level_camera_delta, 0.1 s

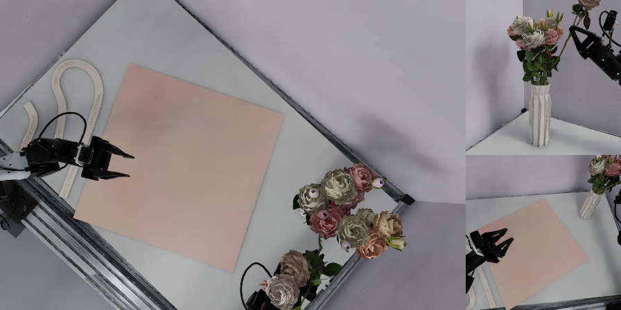R 177 924 -142, 41 -65 64, -82 4 57, 12. L -252 1017 57, 96 -19 -23, -23 -2 -97, 40. Camera 1350, 0 100 8, 100 0 0

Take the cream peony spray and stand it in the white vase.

R504512509497499502488 L500500500500500500501
